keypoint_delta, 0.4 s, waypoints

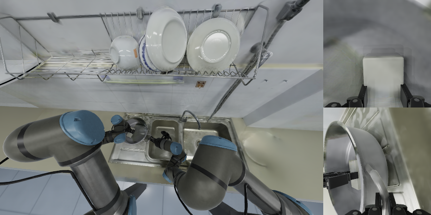R -140 863 201, -69 63 36, 56 78 -29, 12. L -350 920 286, 0 100 -1, -94 0 34, 47. Camera 941, -4 85 53, 100 4 0

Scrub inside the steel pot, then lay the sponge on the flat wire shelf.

R499499500508511497496492504 L500500500520500493480500507
